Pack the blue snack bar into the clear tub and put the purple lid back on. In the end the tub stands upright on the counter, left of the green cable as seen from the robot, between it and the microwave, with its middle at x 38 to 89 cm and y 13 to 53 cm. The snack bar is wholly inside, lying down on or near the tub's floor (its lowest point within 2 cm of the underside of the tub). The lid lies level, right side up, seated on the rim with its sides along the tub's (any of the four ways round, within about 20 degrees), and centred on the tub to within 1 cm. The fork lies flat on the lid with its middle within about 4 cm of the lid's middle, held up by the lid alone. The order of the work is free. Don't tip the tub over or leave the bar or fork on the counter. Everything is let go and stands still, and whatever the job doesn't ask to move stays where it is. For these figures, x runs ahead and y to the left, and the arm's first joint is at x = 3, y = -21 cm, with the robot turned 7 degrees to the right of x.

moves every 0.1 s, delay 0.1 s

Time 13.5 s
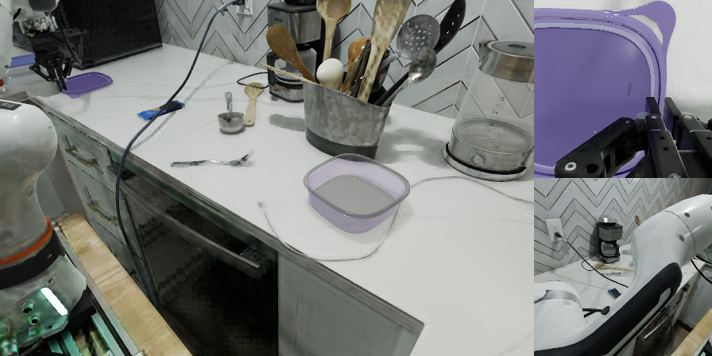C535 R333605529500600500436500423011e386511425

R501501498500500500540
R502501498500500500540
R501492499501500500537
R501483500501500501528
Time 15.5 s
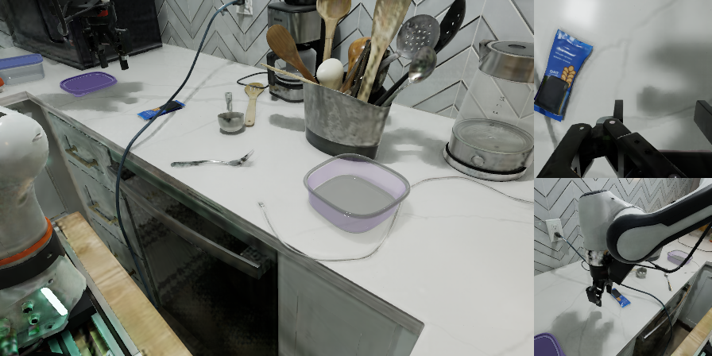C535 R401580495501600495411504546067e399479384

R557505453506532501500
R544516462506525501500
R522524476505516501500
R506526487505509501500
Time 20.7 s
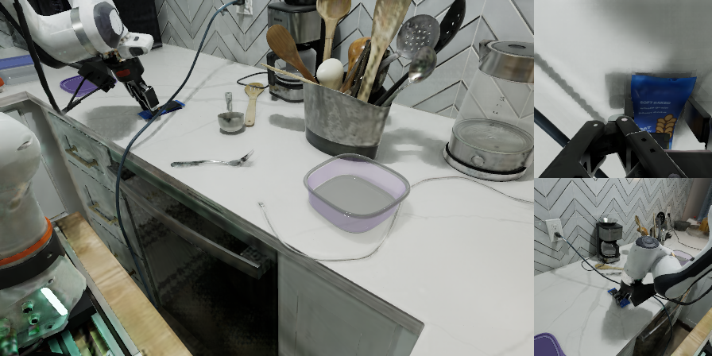C535 R420607483518597518430500572051e399477376

R496494495499500500460
R494489494
R488482491
R483475486
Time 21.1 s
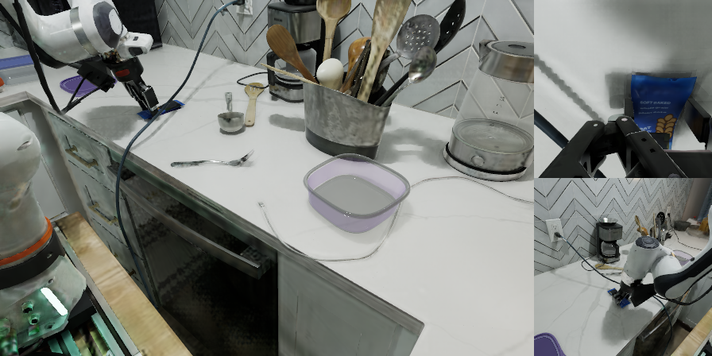C535 R419606484518596519430499571051e398477375

R472463475499499500490
R463453465498498500490
R471438456498493500490
R484427451499490499490
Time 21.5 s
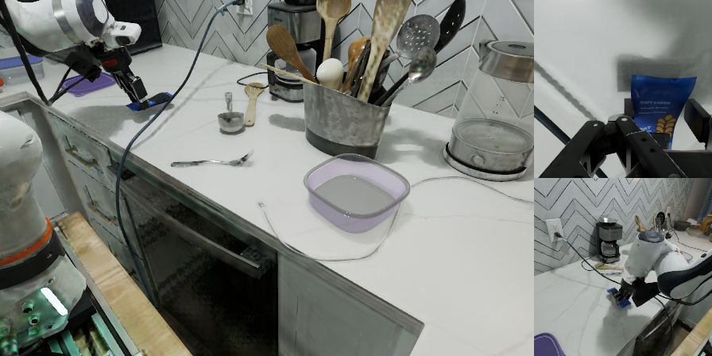C535 R411596481518597519429499571051e394476365

R514434442499486499490
R536446434499484500490
R555469426499481502490
R562487423499478503490
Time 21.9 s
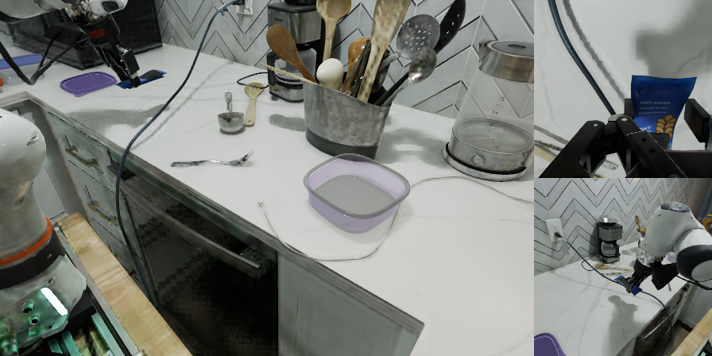C535 R421578468519596521420502561051e389477345

R562498423499475504490
R560502425499473504490
R560502427500471503490
R561501429500470502490
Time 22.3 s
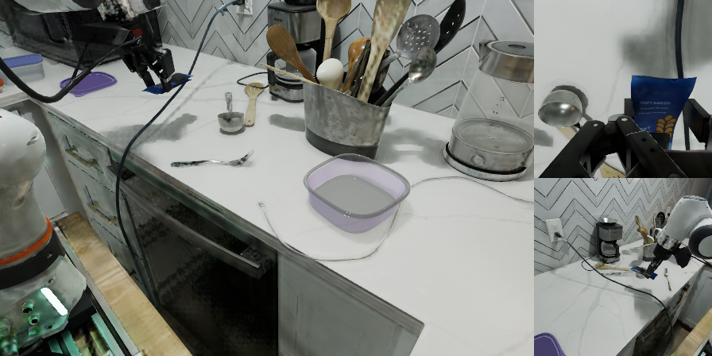C535 R445577449512597523409502541051e391480330

R561501430500469502490
R560501433500468503490
R561500436501467503490
R563498439501467503490
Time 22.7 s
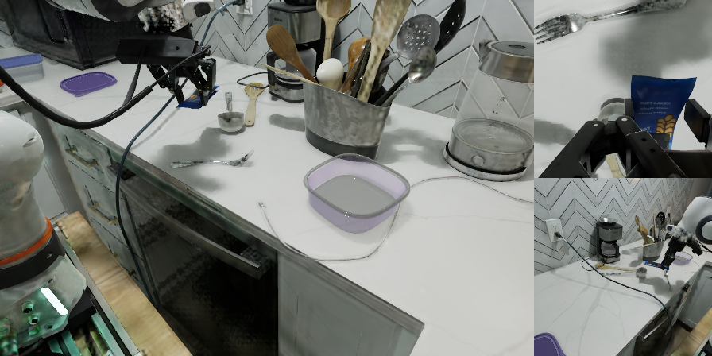C535 R468578429505597525401502514051e394484321

R567497442500467502490
R569498445500467502490
R571499449499467502490
R574501451498468503490
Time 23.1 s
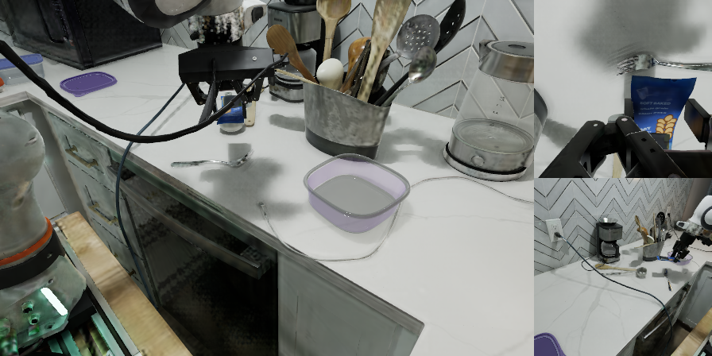C535 R490577410498596527401502485051e401485319

R577501453498469502490
R579501454497470502490
R579499455498472503490
R580497457498473503490
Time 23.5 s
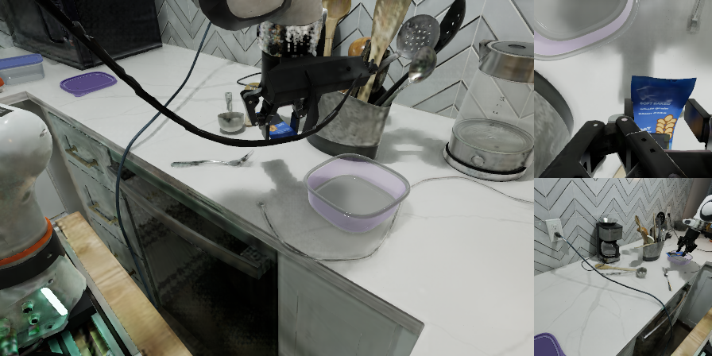C535 R515578393492597524409502459051e416485324

R579495458499476503490
R577493460500478503490
R563502467501481503490
R550514474503484505490
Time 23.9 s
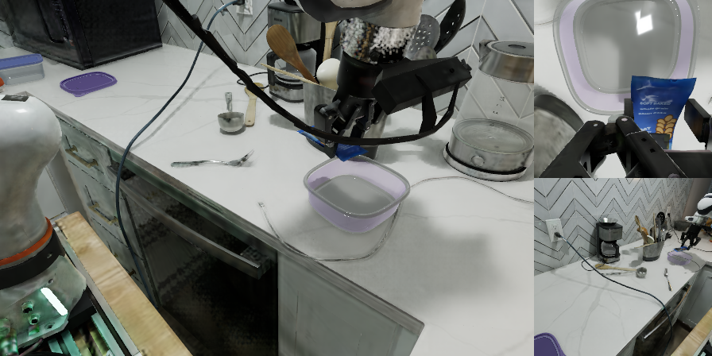C535 R540576378490598517418501443051e432489329

R529528489505488506490
R514537500506492506490
R503531507506494506490
R498521510505494505490
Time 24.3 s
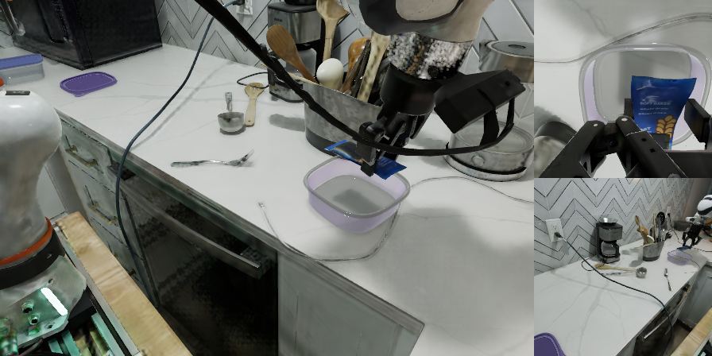C535 R547583373487598517422500438051e442496327

R498511510504495504490
R498507510503495503490
R497506509502495503490
R496507509502495503490
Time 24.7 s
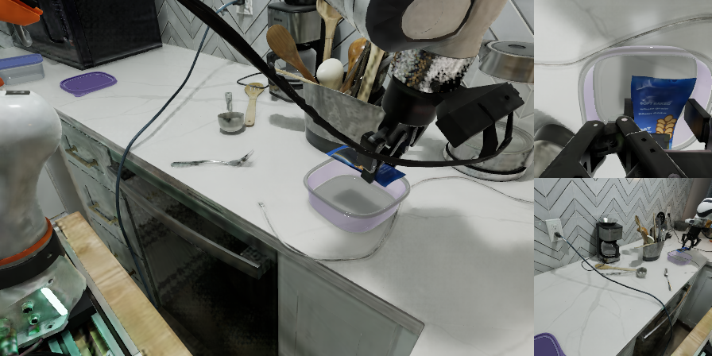C535 R548584373486597518422501437051e444498326

R496507507502496503490
R497505505502498503490
R499503502
hold
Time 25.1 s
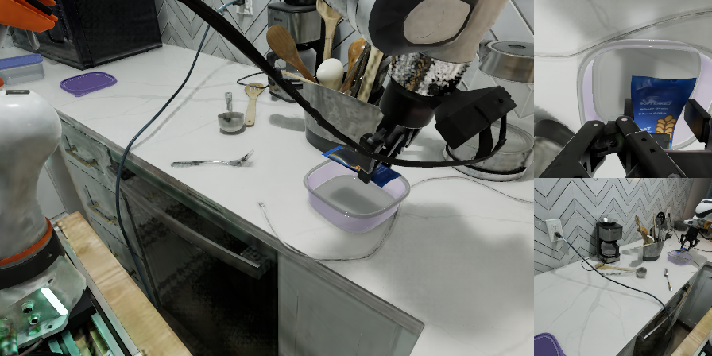C535 R547586375483597519424499435051e445499326

hold
R499498500
R499498501
R498498501
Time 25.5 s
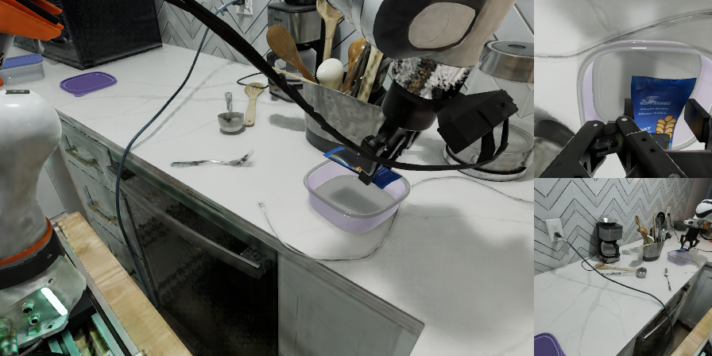C535 R547586375483596520424500435051e446500325

R498498501
R498498501
R498498501
R498498501
R498499500
R499499500
hold
R499509500
R499519501499499500490
R499536501
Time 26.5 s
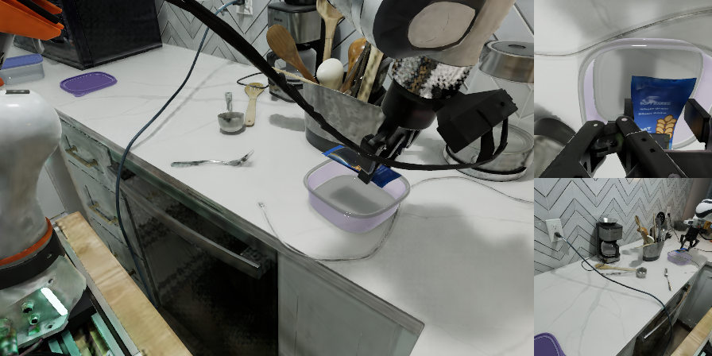C535 R547586376482596520424500435051e446501325

R500551501
R504552501
R506546502
R507537502501501497490
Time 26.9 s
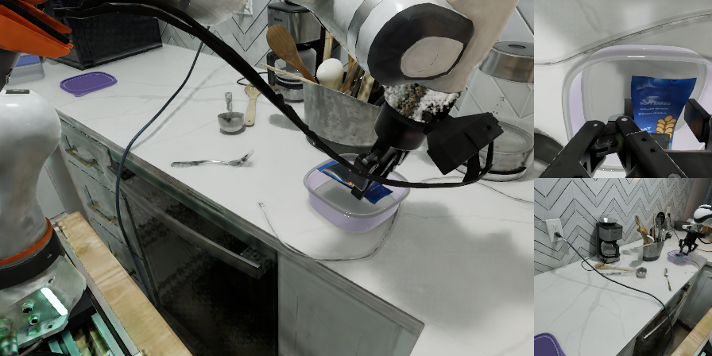C535 R545597375480596519426497433051e448503324

R508530502501501497490
R508522502500501497490
R508516502500501497490
R508513502499501497490
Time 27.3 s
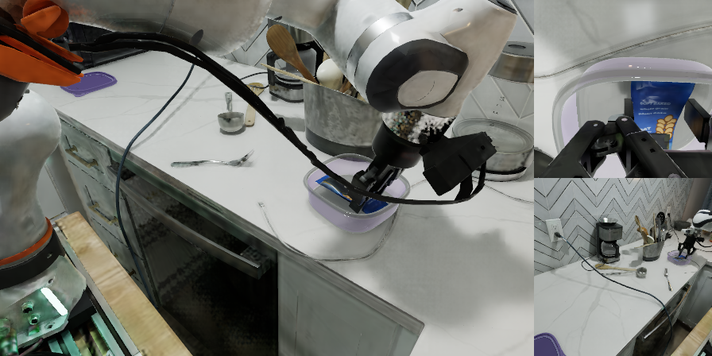C535 R545602375479596520426498433051e449505323

R508511502499501497490
R508511502499501497490
R507511502499501497490
R506510502500501497490
